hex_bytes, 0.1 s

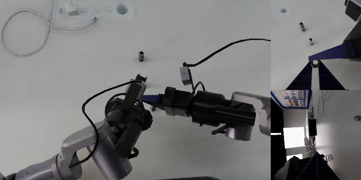R 8 979 275, -93 21 30, 21 98 -3, 0. L 7 989 262, 27 74 61, 92 0 -40, 16. Camera 1125, 0 96 29, 100 0 0

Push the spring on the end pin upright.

8388027FC800800800FE7800800800800800800DD4
